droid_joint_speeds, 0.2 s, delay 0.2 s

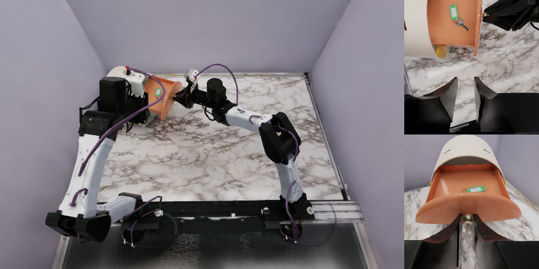R joints 38 122 89 32 -29 -1, 436 141 224, 39 92 -3, 92 -39 -1, 19. L joints -11 65 81 -55 6 3, 287 243 320, 75 -22 -62, -27 -96 2, 30. Camera -173 44 954, 50 -1 -87, -2 -100 0

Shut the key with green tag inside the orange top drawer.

[0.00, 0.00, 0.00, 0.00, 0.00, 0.00, 0.86, -0.02, -0.10, -0.09, 0.02, -0.02, -0.02, 0.66]
